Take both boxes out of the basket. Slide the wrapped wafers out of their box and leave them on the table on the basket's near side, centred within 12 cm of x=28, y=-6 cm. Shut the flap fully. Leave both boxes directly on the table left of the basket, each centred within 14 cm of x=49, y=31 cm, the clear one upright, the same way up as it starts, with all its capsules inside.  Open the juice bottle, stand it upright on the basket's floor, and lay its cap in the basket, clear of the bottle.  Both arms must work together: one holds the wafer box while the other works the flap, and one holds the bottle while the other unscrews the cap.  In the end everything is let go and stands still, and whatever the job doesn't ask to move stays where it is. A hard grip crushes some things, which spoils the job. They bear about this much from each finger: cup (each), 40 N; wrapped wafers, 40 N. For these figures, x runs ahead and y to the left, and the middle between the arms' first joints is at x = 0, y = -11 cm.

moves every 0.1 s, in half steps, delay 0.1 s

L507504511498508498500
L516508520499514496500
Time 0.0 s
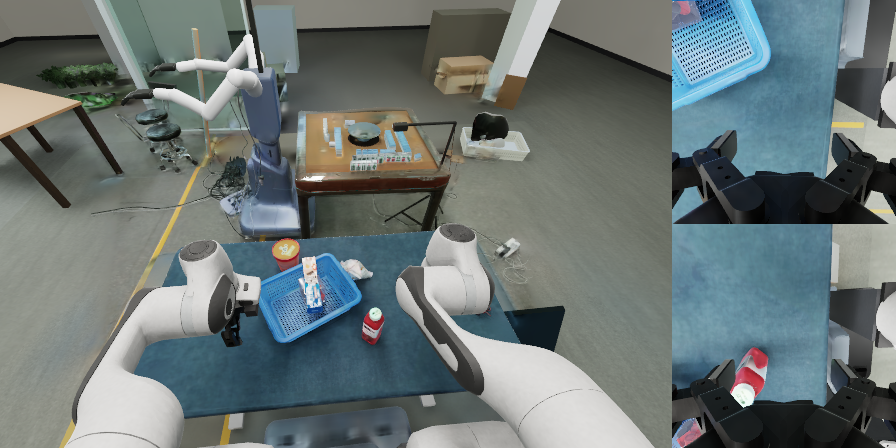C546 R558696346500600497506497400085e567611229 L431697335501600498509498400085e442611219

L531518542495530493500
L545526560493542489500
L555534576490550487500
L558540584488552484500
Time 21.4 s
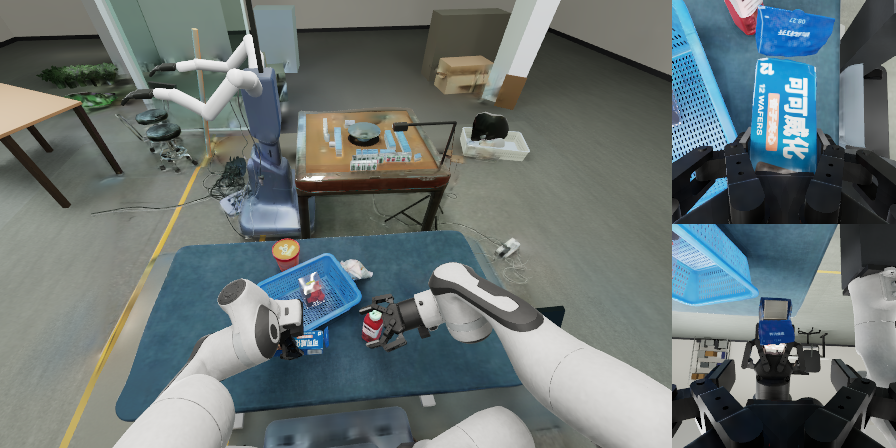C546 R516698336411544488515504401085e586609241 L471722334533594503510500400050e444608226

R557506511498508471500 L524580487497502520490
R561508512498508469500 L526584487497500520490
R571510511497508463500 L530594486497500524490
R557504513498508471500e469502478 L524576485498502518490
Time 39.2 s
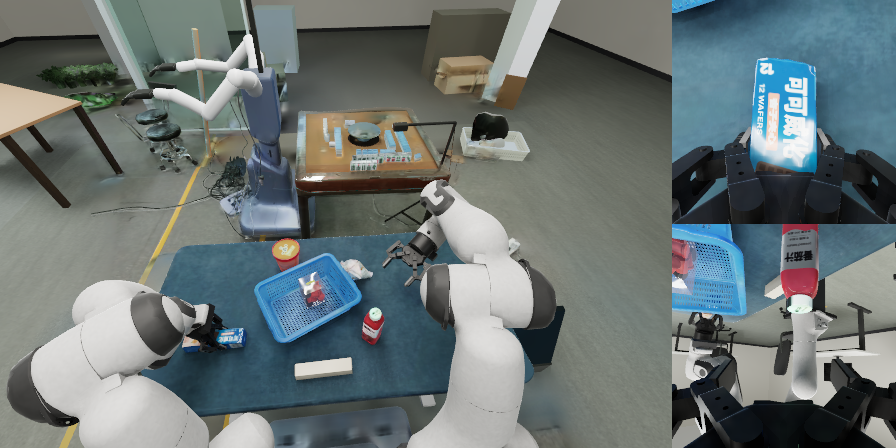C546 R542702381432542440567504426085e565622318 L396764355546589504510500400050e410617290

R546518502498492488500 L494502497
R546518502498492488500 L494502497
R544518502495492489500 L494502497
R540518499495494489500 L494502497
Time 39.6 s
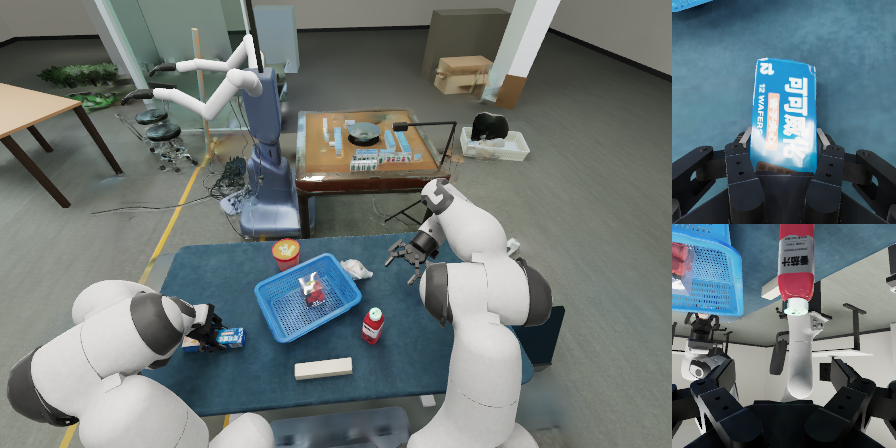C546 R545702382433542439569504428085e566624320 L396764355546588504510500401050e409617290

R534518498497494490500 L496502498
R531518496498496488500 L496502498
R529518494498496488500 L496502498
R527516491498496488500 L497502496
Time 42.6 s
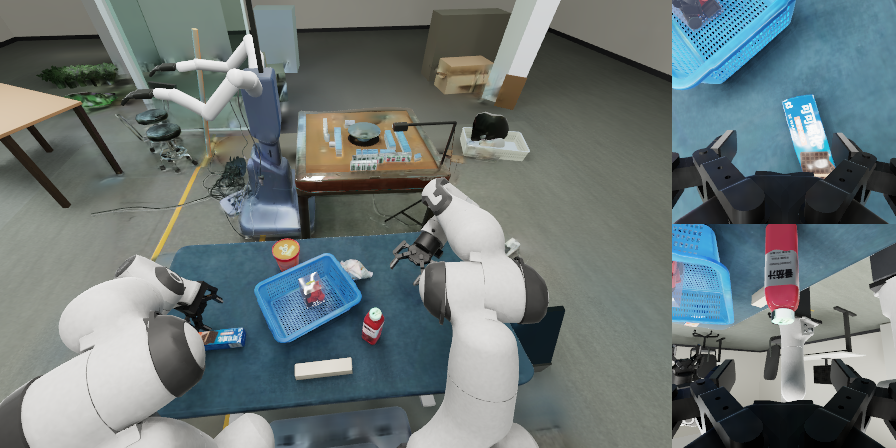C546 R550704382437545436571500430085e566626322 L398730362539592505478515404085e427606275

L586492507505532511500
L589498513506534513500
L566500506505524511500
L567500511506524513500
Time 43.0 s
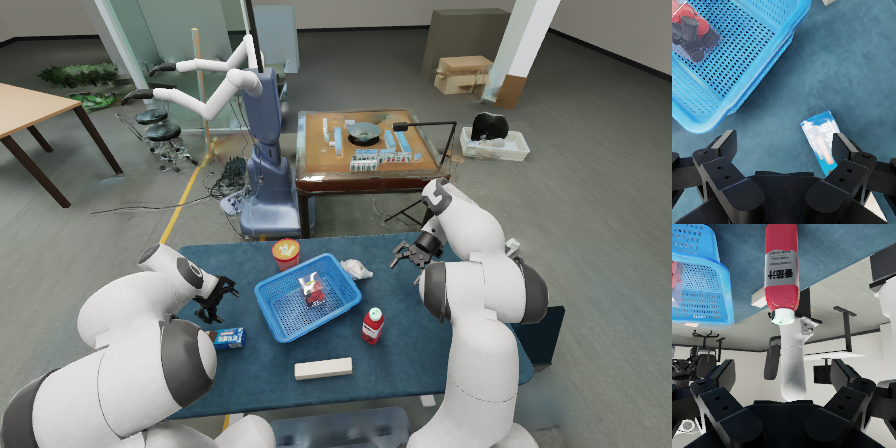C546 R550704382437545436571500430085e566626322 L410728367537593503462517409085e431605274

L569500515508526513500
L578502522510530515500
L565502512506524513500
L567504515506524513500
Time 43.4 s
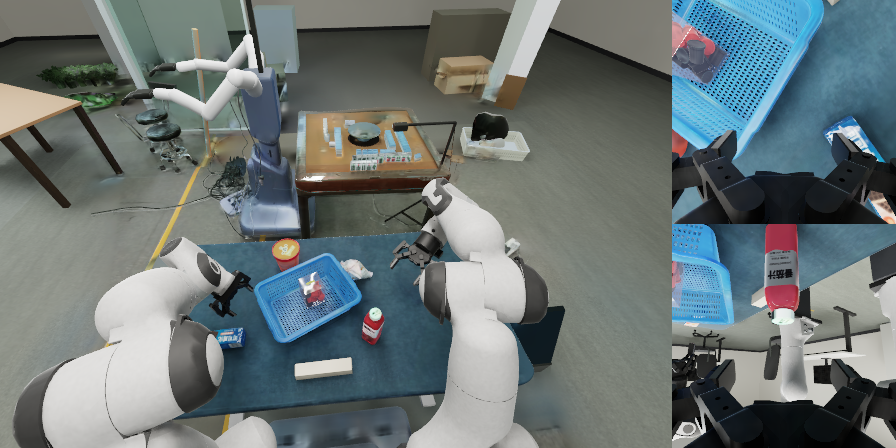C546 R550704382437545436571500430085e566626322 L420728372534594503451520415085e433605275

L568506519508526513500
L575508526508530513500
L560508518507524511500
L566508523507526511500
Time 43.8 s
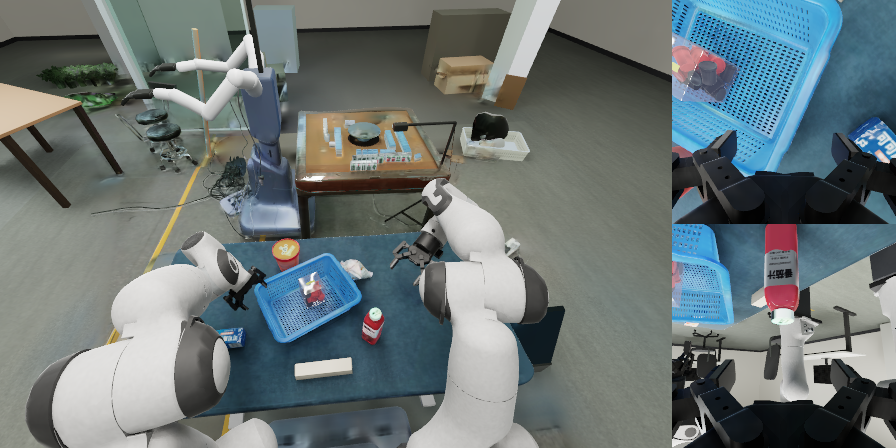C546 R550704382437544436571500430085e566626322 L430728377530595504440522423085e435605276

L567506531508528513500
L576506540510530513500
L562504532507524511500
L566504535507524509500
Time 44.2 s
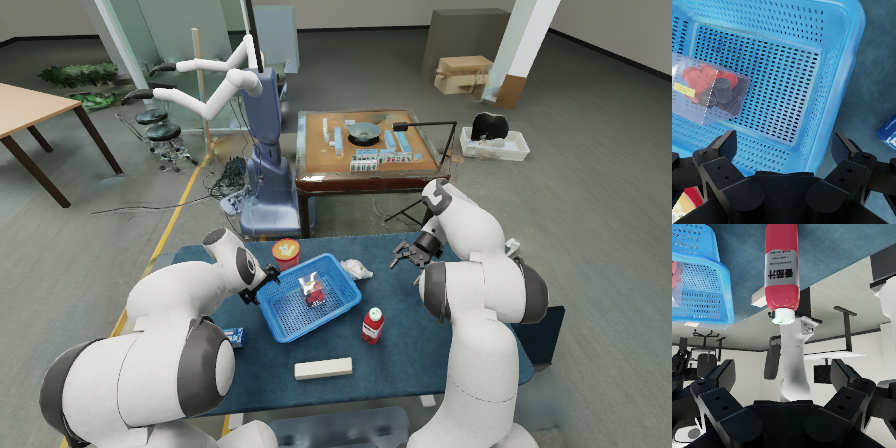C546 R549704382437544436571500430085e566626322 L439729382526597505429522433085e436606278

L568504537507526509500
L577506544509530511500
L564504534507522509500
L568508537507522509500
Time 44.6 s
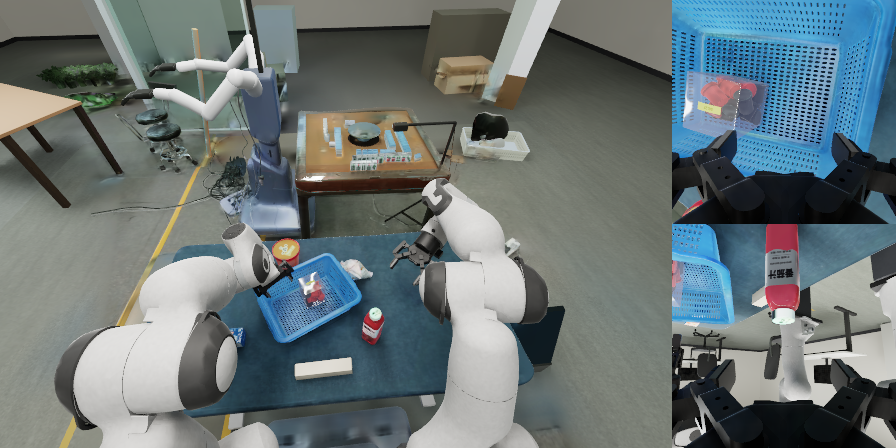C546 R549704382437544436571500430085e566625322 L449729387523597506420522445085e436607282

L570512537507520509500
L572514539507520509500
L559512530505512507500
L553516525501506504500
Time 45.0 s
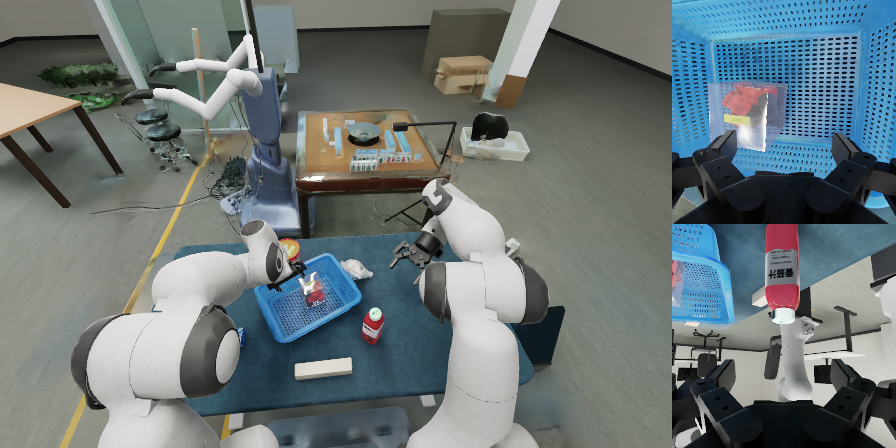C546 R549704382437544436571500430085e566625322 L458730393520598508413522456085e436609287

L546518520
L542518520499500504500
L540518517
L536514515
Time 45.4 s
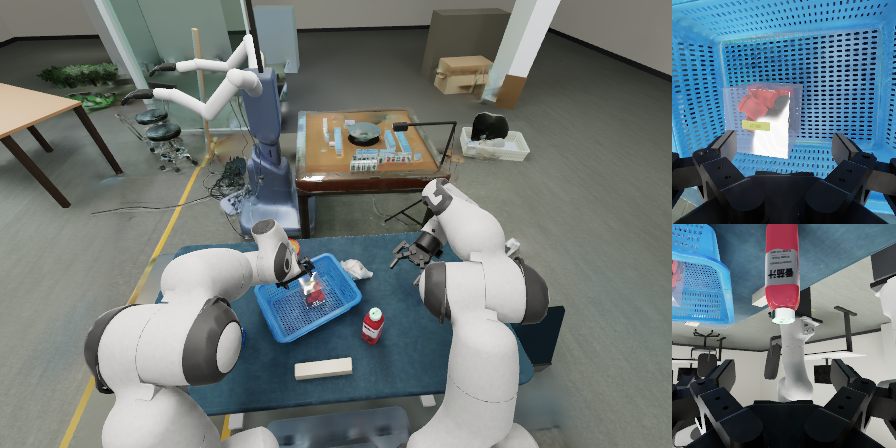C546 R549704382437544436571500430085e566625322 L464733396520598508411522459085e435611291

L527510512
L521508509
L519506509
L519508507
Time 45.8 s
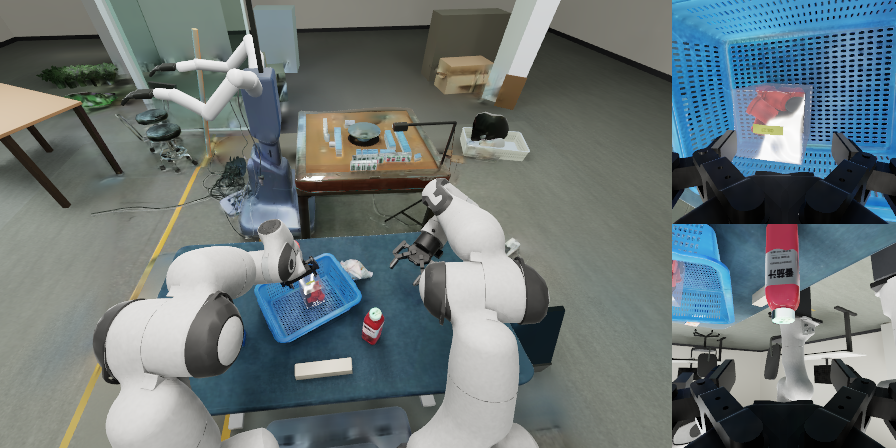C546 R549704382437544436571500430085e566625322 L467735398520598508411522459085e435612294

L521508507
L521508507
L518504504
L512502504
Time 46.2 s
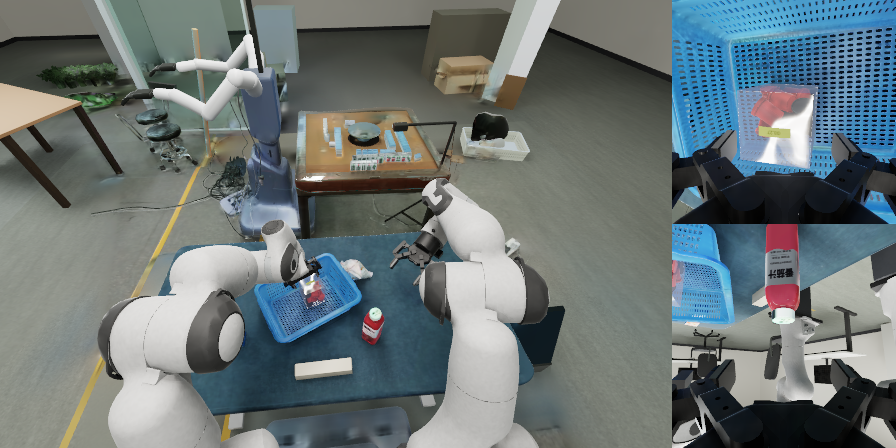C546 R549704382437544436571500430085e566625322 L469736398520598508411522459085e435613296

L508500501
L506498501
L506498501
L506496499
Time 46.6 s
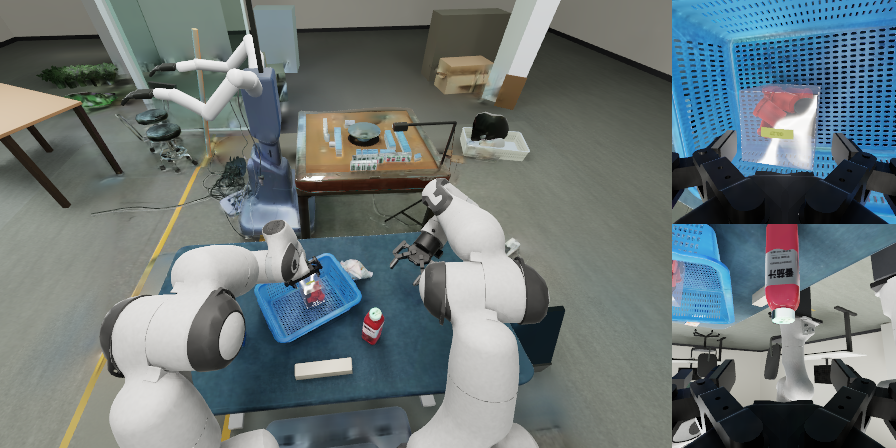C546 R549704382437544436571500430085e566625322 L470737399520598508411522459085e435614297

L506496499
L504498499
hold
L496498499
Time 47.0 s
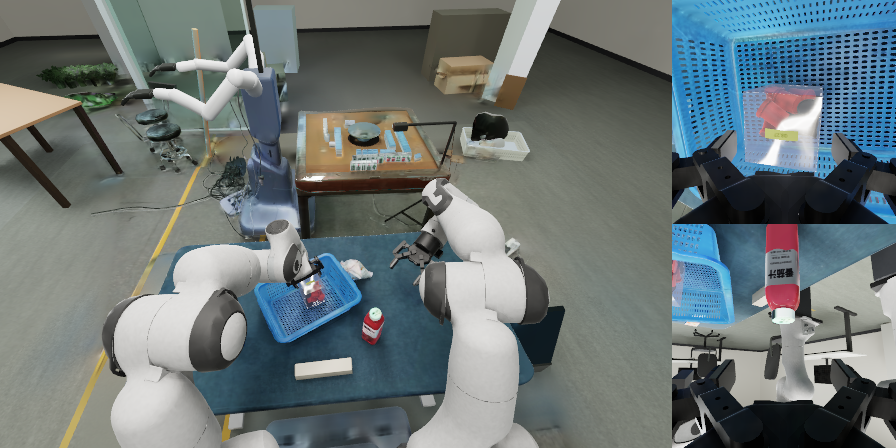C546 R549704382437544436571500430085e566625322 L471737399519598508412520458085e435614297

L496498499
L496498498
L498498498
hold
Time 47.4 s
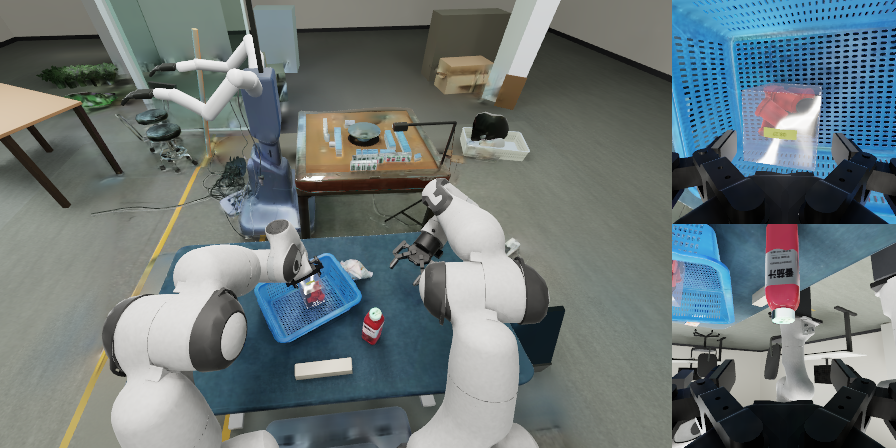C546 R549704382437544436571500430085e566625322 L471737399519598508412520458085e435614297

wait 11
L501508496
L502516496
L502526498
L504532501
L507536505
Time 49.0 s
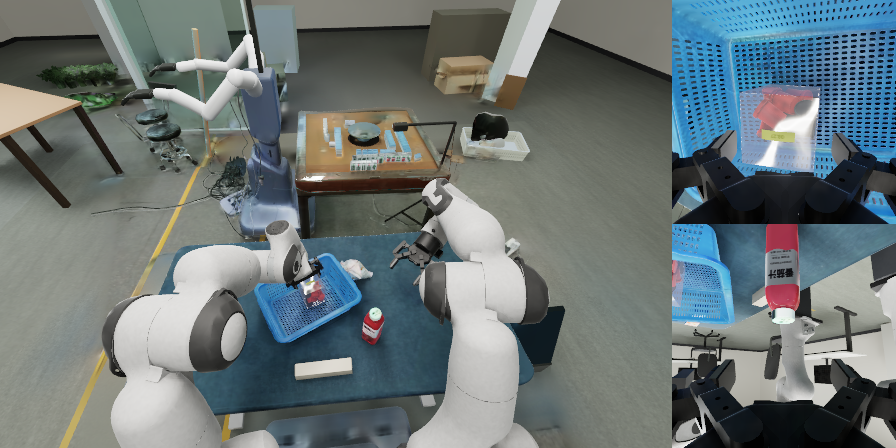C546 R549704382437544436571500430085e566625322 L471737398518598508411520458085e435614297

L511540509
L516534514
L522528517500498502500
L520522519497498508500
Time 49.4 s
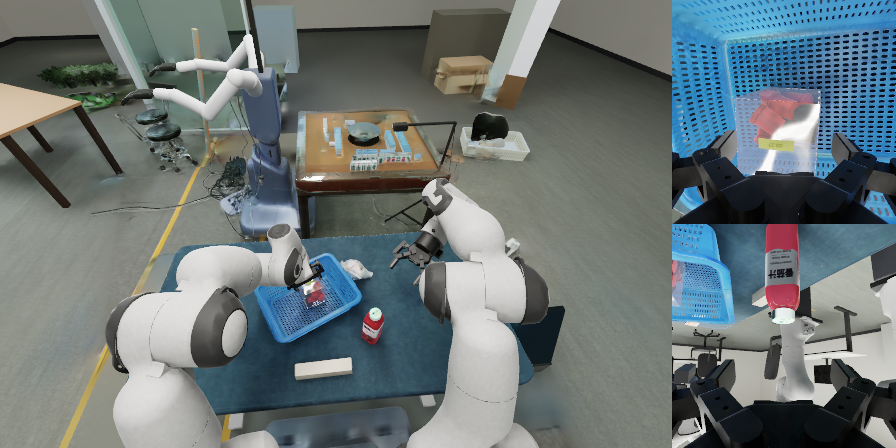C546 R549704382437544436571500430085e566625322 L472741398518598508411519459085e435615298

L518518520494498515500
L515518522491498519500
L514518520487498521500
L510524519487496521500
